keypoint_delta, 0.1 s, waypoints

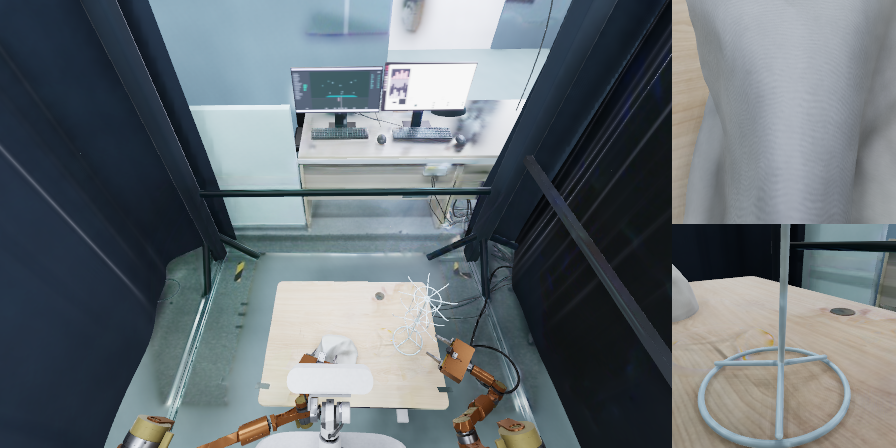R 401 1360 527, -81 1 59, 59 0 81, 84. L -71 1371 494, 25 58 77, 95 0 -31, 84. Camera 1450, -1 73 68, 100 2 0

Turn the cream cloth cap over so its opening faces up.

R500500500500501500500500500 L498503503439499520564499479
